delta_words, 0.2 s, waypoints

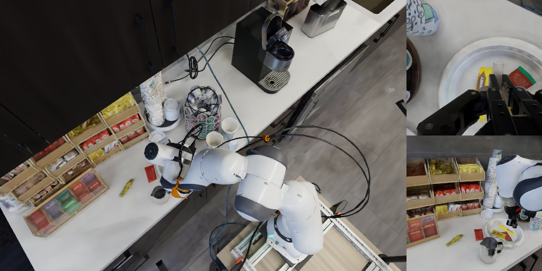R -95 1253 470, 31 93 21, -31 31 -90, 12. Camera 1344, 0 90 44, 100 0 0

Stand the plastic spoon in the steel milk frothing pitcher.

R left 7 up 54 near 12 tipnear 4 ccw 7 tipright 8 close 12
